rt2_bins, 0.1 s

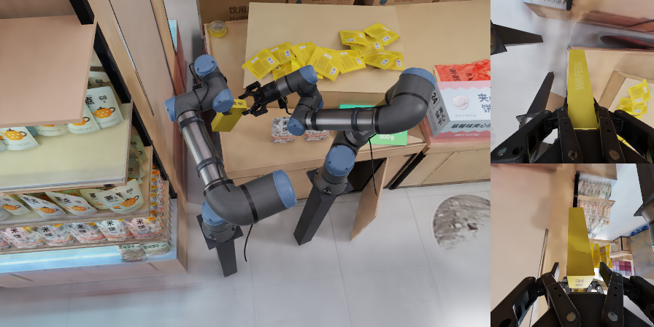R 341 23 1242, 21 85 -48, -98 20 -8, 71. L 352 82 1244, 4 -23 -97, 98 -19 8, 39. Camera -491 361 2463, 42 -18 -89, -39 -92 0

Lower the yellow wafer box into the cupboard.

0 128 129 128 128 128 128 46 128 128 128 128 128 128 255
